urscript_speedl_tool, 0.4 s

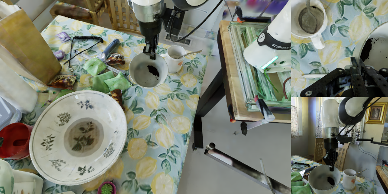R 38 474 418, 13 99 -10, -28 -6 -96, 6. Camera 621, 1 89 45, 100 -1 0

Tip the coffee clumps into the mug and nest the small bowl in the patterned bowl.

speedl(in_tool([0.008, -0.150, -0.093, 0.40, -0.18, -0.01]), a=5)
rq_move(255)
